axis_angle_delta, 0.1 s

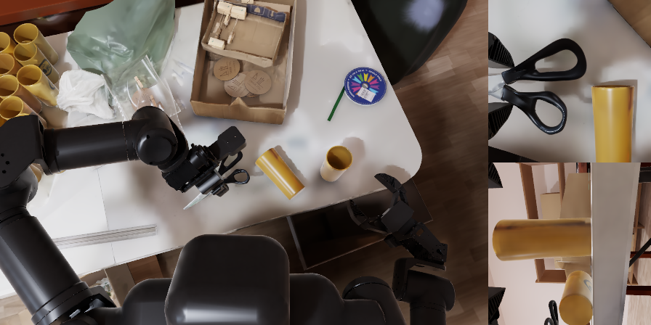R 322 -314 97, 77 64 1, -64 77 0, 94. L 340 41 98, 11 -20 -97, -83 -56 2, 38. Camera 59 -22 1138, 30 -1 -95, -3 -100 0

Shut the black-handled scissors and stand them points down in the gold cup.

right position: 0.0 0.0 0.0; rotation: 0.57 0.59 -0.57 0.1; gripper: 9.4
left position: 0.0 -2.4 2.9; rotation: -0.90 -0.41 -0.16 9.4; gripper: 0.0
